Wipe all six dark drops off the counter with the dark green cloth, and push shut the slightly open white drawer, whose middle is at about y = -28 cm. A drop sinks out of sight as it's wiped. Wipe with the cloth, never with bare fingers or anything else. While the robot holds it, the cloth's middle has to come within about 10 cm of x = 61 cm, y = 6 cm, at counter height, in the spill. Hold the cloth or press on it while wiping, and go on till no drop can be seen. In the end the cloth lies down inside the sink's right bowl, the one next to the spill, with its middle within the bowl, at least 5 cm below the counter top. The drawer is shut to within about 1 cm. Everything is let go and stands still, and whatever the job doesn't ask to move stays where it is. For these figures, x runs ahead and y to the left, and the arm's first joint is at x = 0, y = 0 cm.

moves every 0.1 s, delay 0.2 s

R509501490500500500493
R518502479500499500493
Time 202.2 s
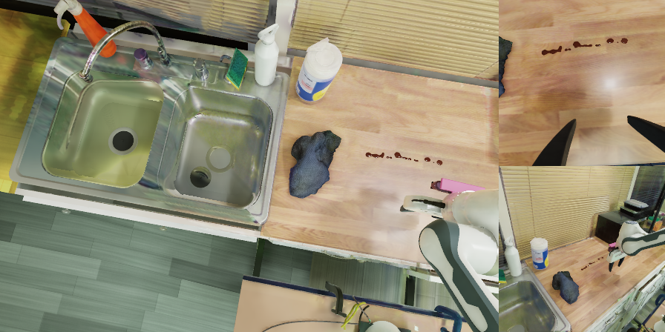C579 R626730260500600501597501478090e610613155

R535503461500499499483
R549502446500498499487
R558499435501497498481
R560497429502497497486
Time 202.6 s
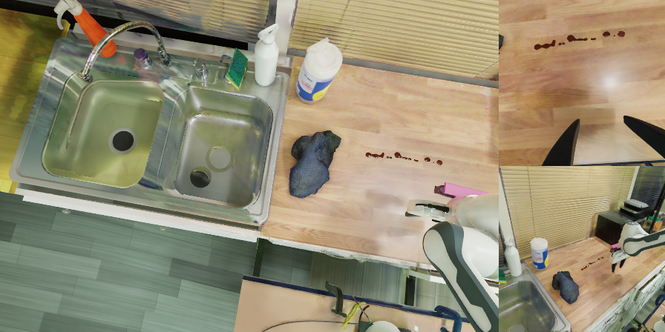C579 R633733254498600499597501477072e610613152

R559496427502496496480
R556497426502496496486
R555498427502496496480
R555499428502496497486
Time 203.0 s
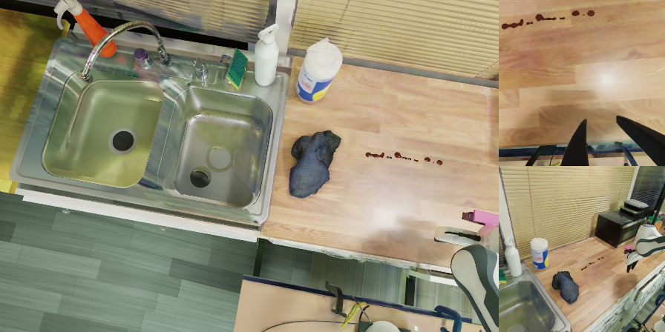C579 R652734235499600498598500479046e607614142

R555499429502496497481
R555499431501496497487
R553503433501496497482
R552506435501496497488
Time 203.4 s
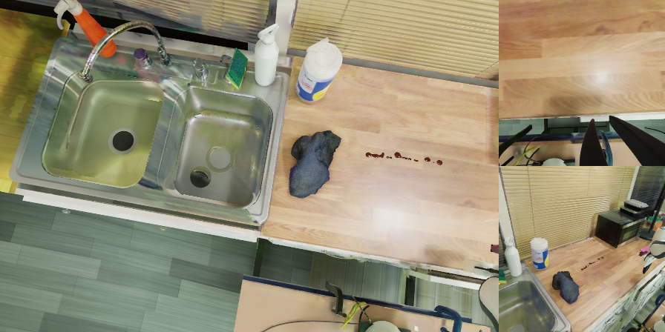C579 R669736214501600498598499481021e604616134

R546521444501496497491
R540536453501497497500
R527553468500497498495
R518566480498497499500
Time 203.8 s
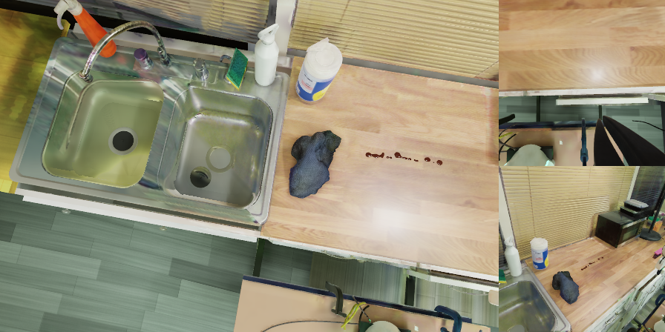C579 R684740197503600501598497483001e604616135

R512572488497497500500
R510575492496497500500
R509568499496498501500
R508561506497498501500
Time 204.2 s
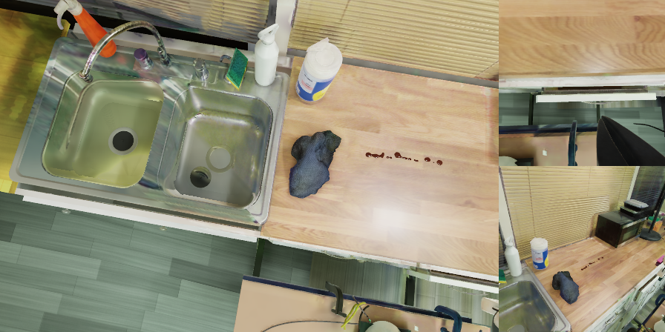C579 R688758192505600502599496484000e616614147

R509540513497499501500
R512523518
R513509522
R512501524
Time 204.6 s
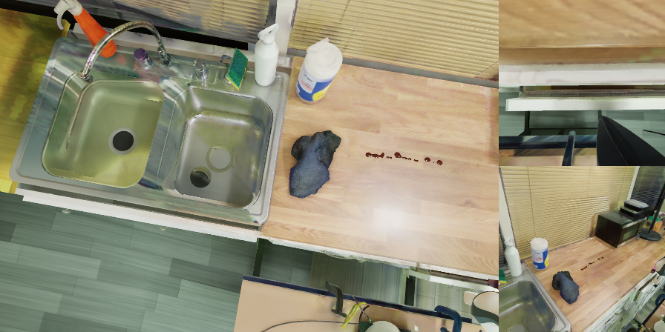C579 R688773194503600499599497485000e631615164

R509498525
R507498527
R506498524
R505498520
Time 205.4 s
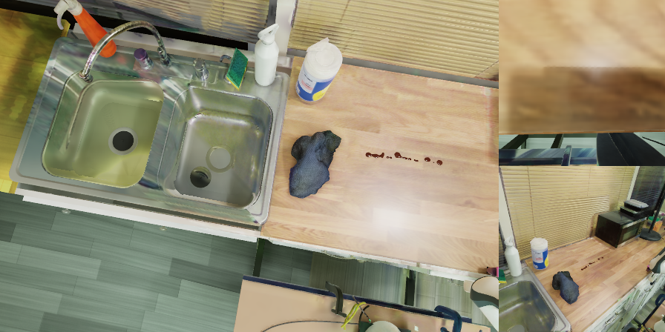C579 R691773201504600498599496486000e633617171

R503498509
R503499508
R502499505
R502499505
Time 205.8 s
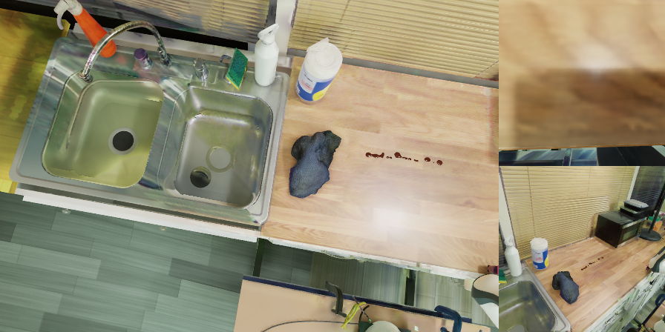C579 R691773202503600498599497484000e633617171

R502499505
R502499505
R502499505
R502499505
R502499505
R502499505
R502499505
R502499505
R500485496
R499471488
R497444489
R494419490
R487402494503500499514
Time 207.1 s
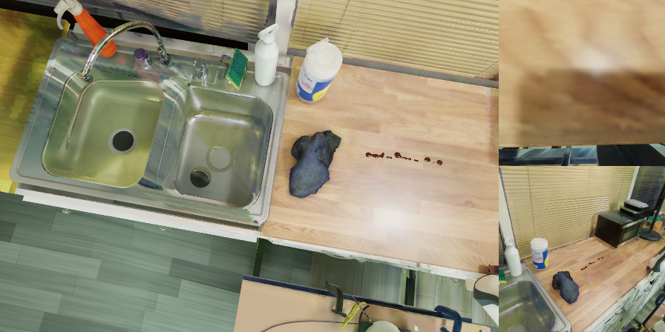C579 R692770202503600496599496486000e630616165

R483395496504501498506
R465407502503501498507
R452422508501502498500
R438447517499503498516
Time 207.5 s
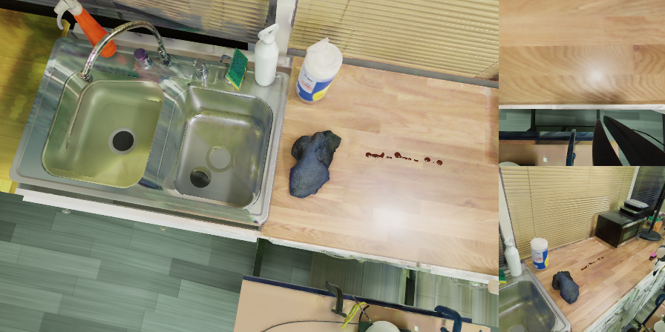C579 R689742206501600500599499485006e615614144

R430467525499504498513
R423481531499504499518
R422488532499504500513
R424489531499505500519
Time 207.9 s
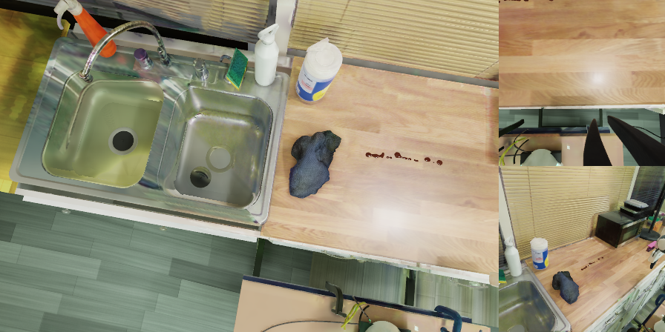C579 R671726217503600500599497484027e603617130

R427488531500506500513
R430486531500506500518
R433483532499506500513
R435482533499506500518
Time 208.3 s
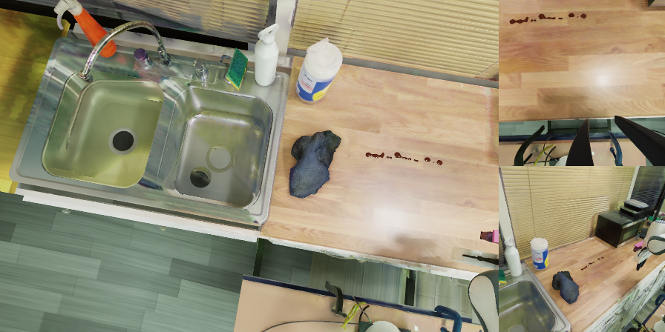C579 R646723232502600500598498482052e603618128

R437483536498506500513
R438487538498506500516
R439491541497506501511
R440494543496506501512
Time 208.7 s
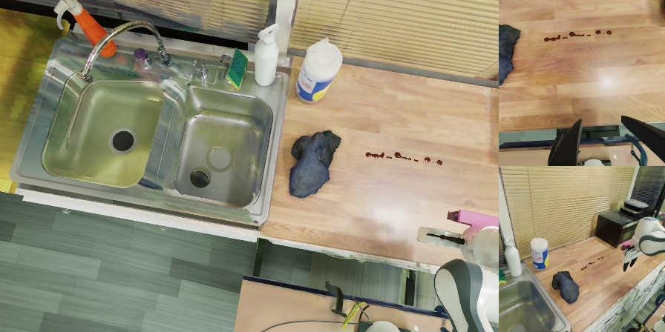C579 R622716244502600503598499479074e603617130

R440497545495507501507
R440499546495507501507
R440501548496507500500
R440503548496506500500
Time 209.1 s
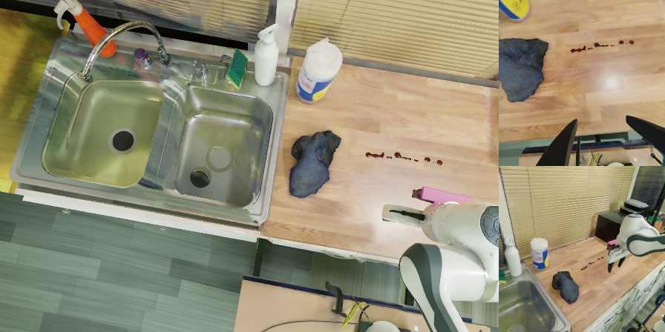C579 R599712257501600503597499476087e604614141

R441504549496506500500
R443505550497506499500
R446505552497506498500
R449506554497506497500
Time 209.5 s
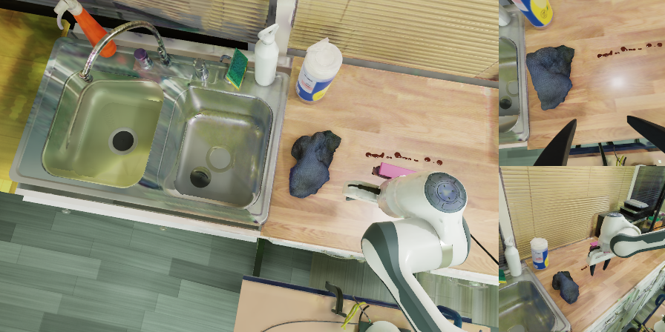C579 R573711269497600502596503473089e604613158

R450507556497506496500
R459507552498505496500
R468508548498505495500
R490507536499504495500
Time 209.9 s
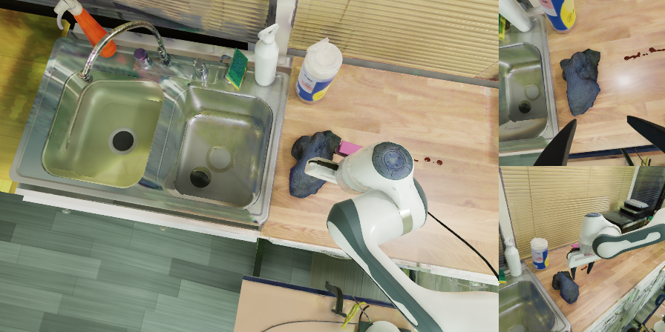C579 R551711282496600500595504470089e605616176

R507506525499504494500
R520504517500503494500
R526503511501503493500
R527502509502503493500
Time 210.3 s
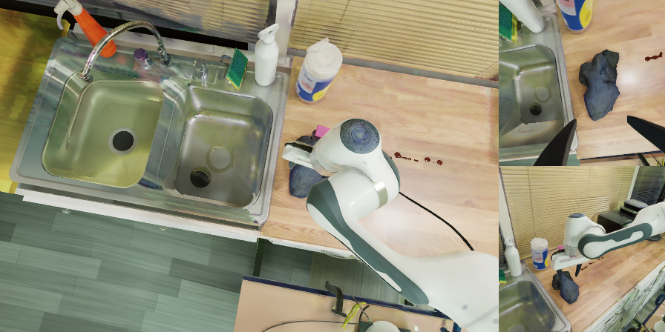C579 R541713288494600498595505469089e605620189

R528503508502502492500
R525503507501502494500
R519502505501501496500
R511501503
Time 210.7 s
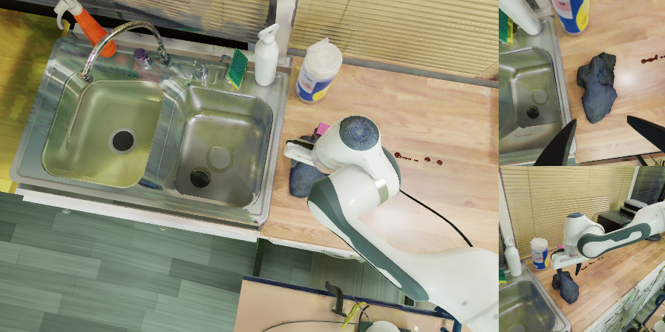C579 R545713290498600499595501468089e605621190

R504500501
hold
R499500498
R498500498
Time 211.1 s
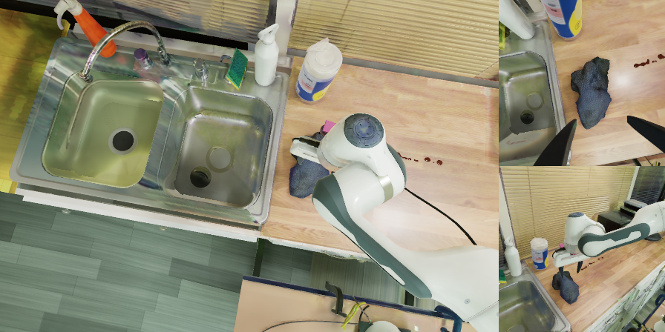C579 R548713291500600499594500467089e606621190

R498500498
R498500498
R499500498
hold
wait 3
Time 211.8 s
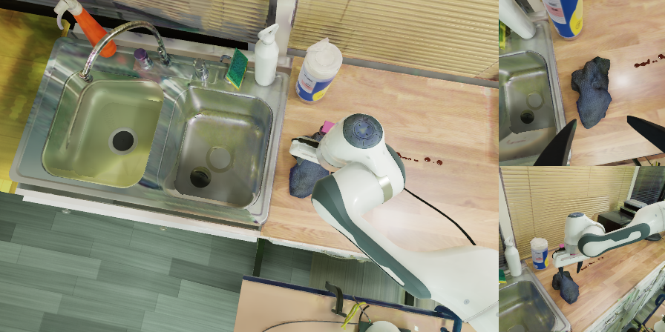C579 R548713291500600499594500467089e605621191

R500509510
R499517522
R498529529
R495540535
R493546531
R492547524
R492545518
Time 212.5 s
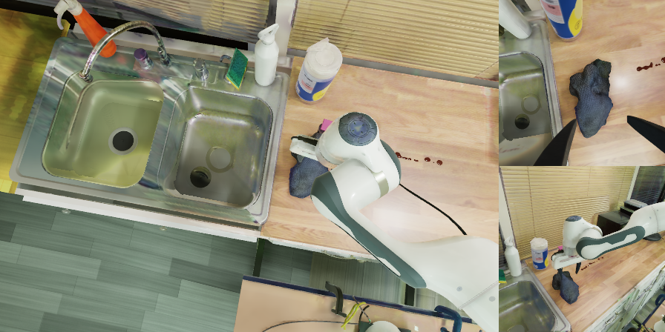C579 R549721296502600500595498468089e606624195

R493541513
R494528511500501501460
R496517509501501501460
R497508508501500501460
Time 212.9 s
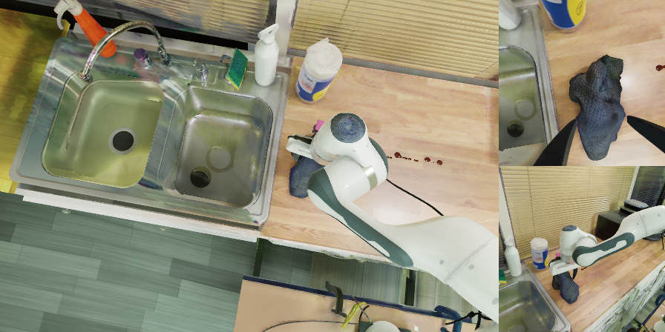C579 R548733298501600499595499468075e606628202

R498503508501500501460
R498503508501500500460
R498503508501500500470
R498503507501500500471
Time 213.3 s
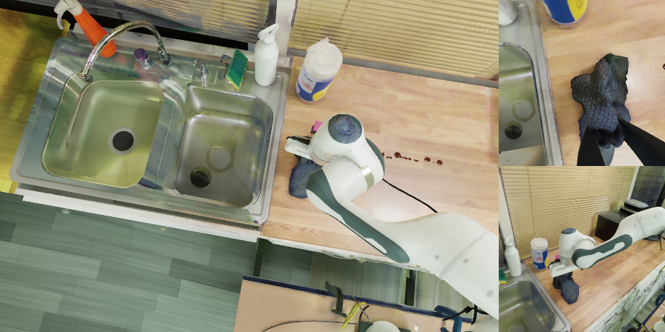C579 R548734298501600499595499468030e605629203

R498503506500501501471
R498503505
R498503504
R498502502
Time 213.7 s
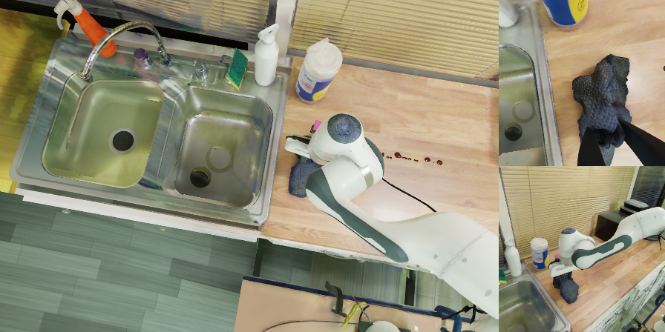C579 R548734299501600500595499468030e605629204

R499502500
R499501499
R500501498
R500501498
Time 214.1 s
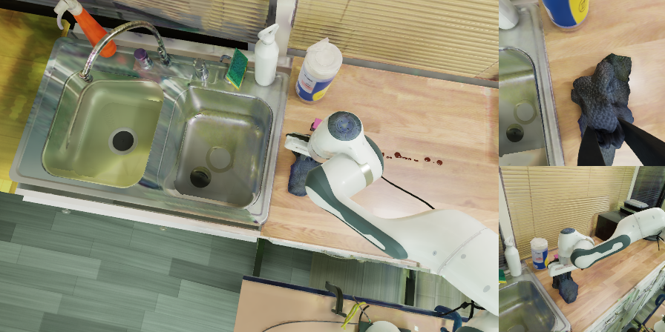C579 R547735301500600499594500467030e605630204

R500501498
R500501498
R500500498
R501500498
R501500498
R501500498
R516496503500497500490
R532491508500494500490
R551489514500490500490
R566487518500487500490
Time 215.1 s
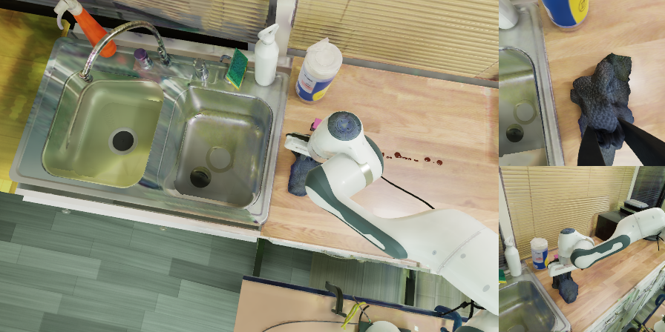C579 R549735301500600499595500468030e606630205

R572493518500486500490
R571499516500486500490
R565507512500487501490
R560513510500488501490
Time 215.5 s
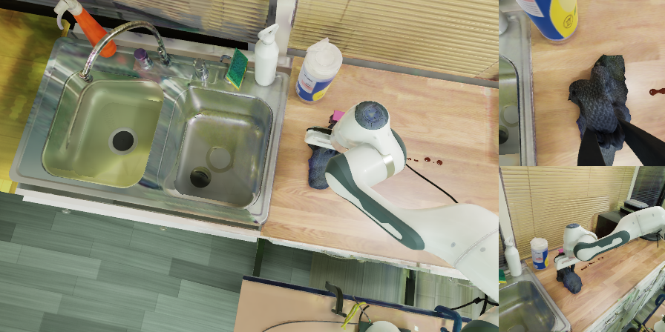C579 R568735308501600500598499479030e611630205

R557513505500490501490
R556513500500493502490
R557510495500495502490
R558507492500497502490
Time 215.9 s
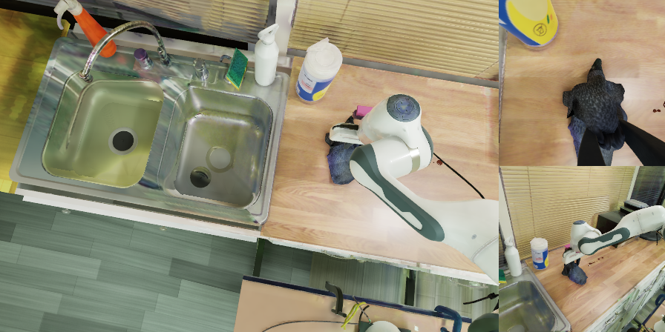C579 R586737312502600499599498488030e616630205

R558504489500498502490
R558501486501498502490
R558499484501498503490
R558498482501498503490
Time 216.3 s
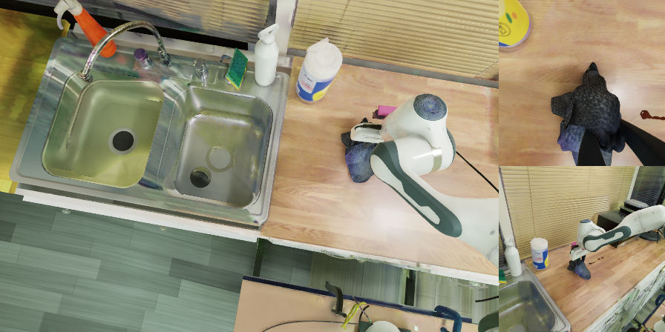C579 R603740313503600499599497489029e621630205

R558498481
R557498481
R556498481
R555497482
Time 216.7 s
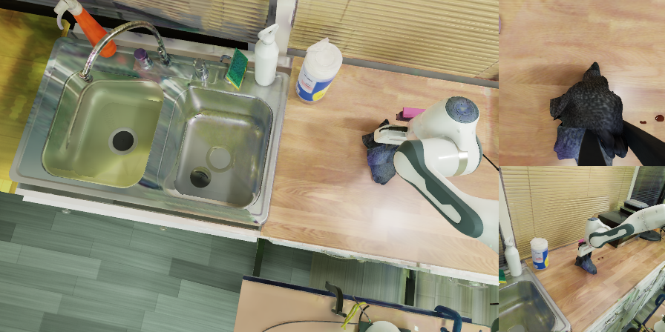C579 R620740311502600499599497490029e625629203

R555497482
R555497483
R554497483
R554497484501499503490
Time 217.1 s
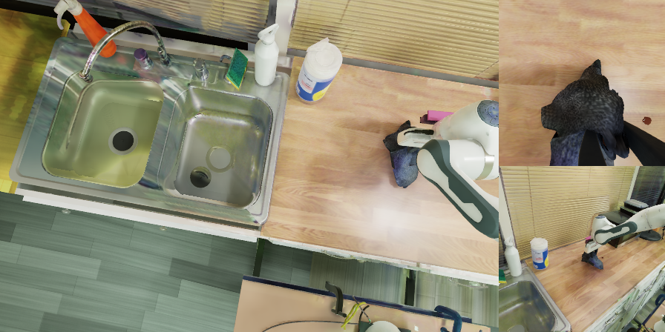C579 R637740309502600498599497490028e629629201

R554497485502499503490
R554496487502499503490
R551496490502499503490
R547496492502499503490
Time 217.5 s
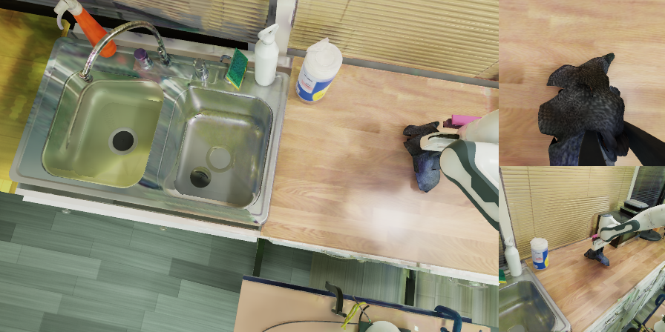C579 R654740305503600498599497490028e632629199

R531497495502499503490
R516498498502499504490
R504499500501499504490
R499500501501498504490
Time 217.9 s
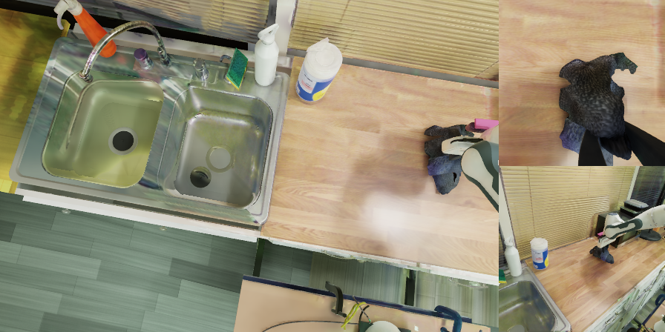C579 R666739303504600498599496489028e635629198

R499500501501498504490
R499500501501498504490
R499500501501499503490
hold
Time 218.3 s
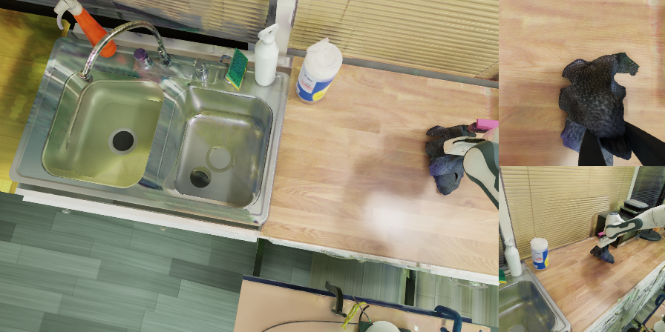C579 R666739303502600499600498490028e635629198

hold
hold
hold
hold
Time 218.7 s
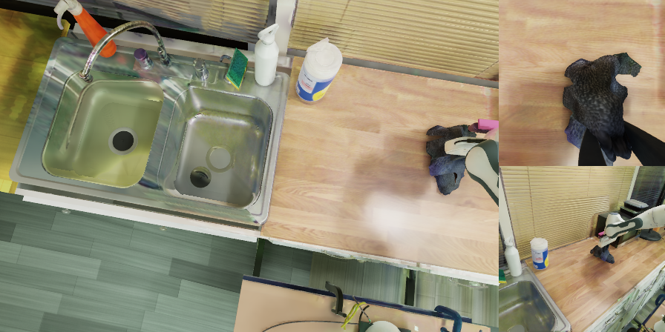C579 R666739303500600499600500491028e636629198

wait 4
R484499502
R468499504
R446494505501500501490
R430490504
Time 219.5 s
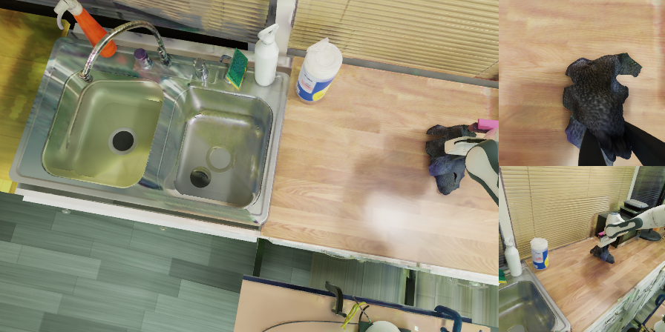C579 R664739304500600499600500492028e635629198

R417481500502501501490
R412472495503501501490
R411464491504502501490
R414458488505502500490
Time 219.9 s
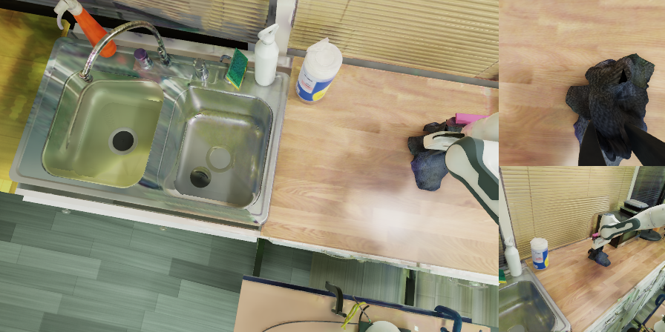C579 R642738308496600500600504494028e630628198

R417457487506502499490
R418457487506502499490
R418460488506502500490
R418463489506502500490
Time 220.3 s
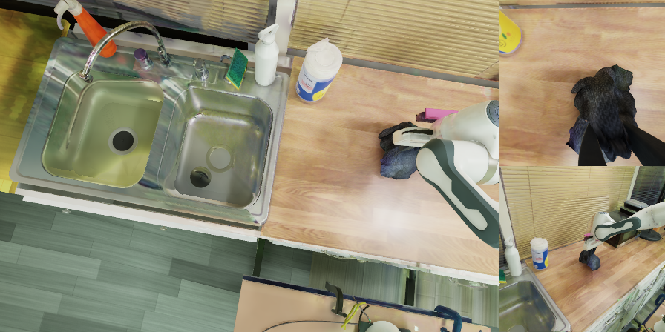C579 R615728309493600504600508495028e623624195

R418468492506502500490
R418472494506502500490
R416477497506502501490
R416480501506502501490
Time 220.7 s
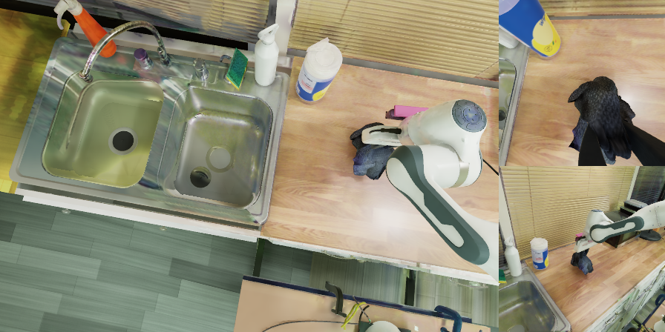C579 R589720308490599508599510497028e616621191

R415483505506502501490
R415488510507502501490
R414493514507502501490
R414498518507501501490
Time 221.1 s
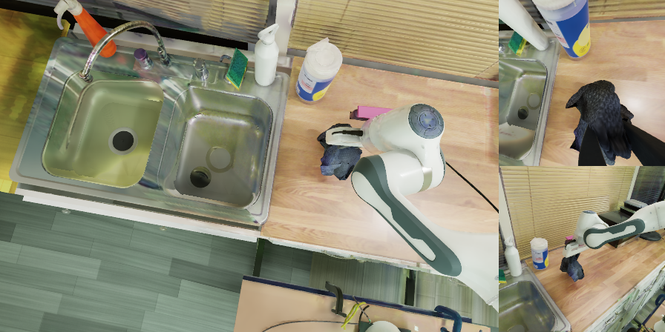C579 R562716307486598512599515497028e611622193

R413499519507501501490
R412499521507501501490
R411498521507501501490
R410497521507500501490
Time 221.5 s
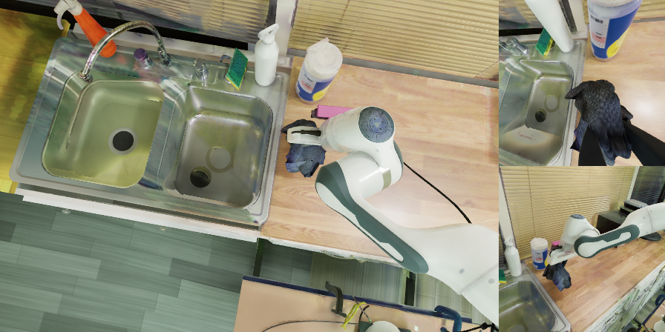C579 R536716310482597516598518499028e605627200

R410496522508500501490
R410496522508501501490
R410497522508501501490
R410499522508501500490
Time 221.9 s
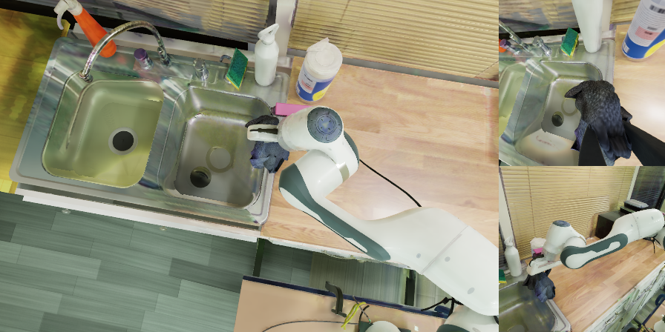C579 R510717313478596520598522501028e596636209

R417513521507501500490
R422526521507501500490
R441545520506502499490
R458559519506502499490
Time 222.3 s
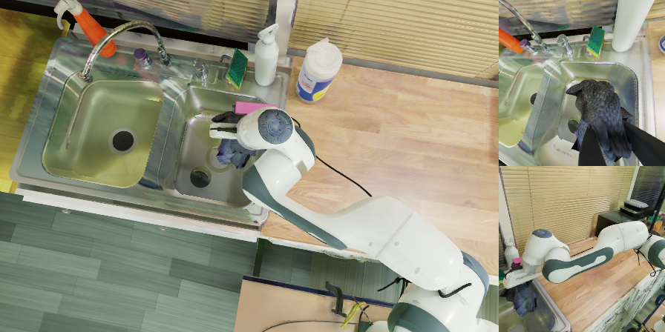C579 R485722316475594523597525503028e583650216

R474566517506502499490
R483566516506502499490
R488563513506502499490
R488560511506502499490
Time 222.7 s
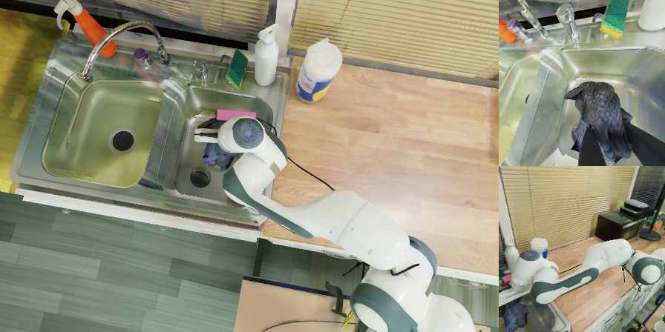C579 R476745319475594523597525503028e574667220

R487549508506501499490
R487539507507501499490
R487531506507501498490
R488526505506501498490
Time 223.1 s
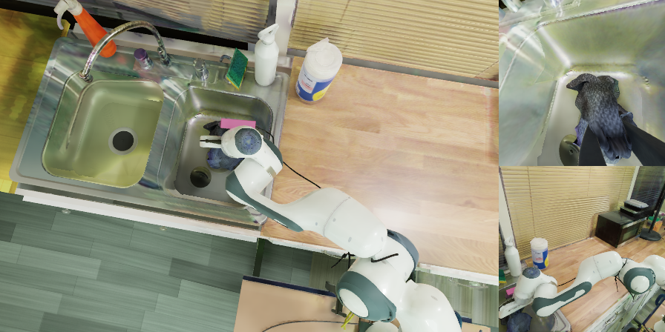C579 R476767321475594523597525502028e571679223

R488514504506500498490
R488502504506500499490
R489494504506500498490
R491490503506500498490
